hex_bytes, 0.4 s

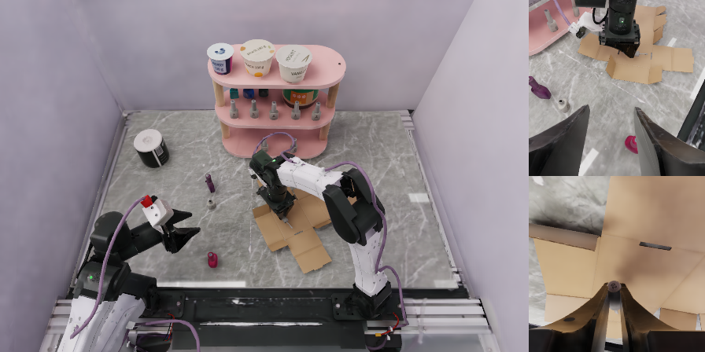R 48 933 461, -4 100 6, 80 0 60, 13. L -187 740 345, 80 17 57, 58 -1 -82, 47. Camera 966, 0 84 54, 100 0 0

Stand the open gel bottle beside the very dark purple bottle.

8008027FC80480B7FFFFF80080080080080080076D
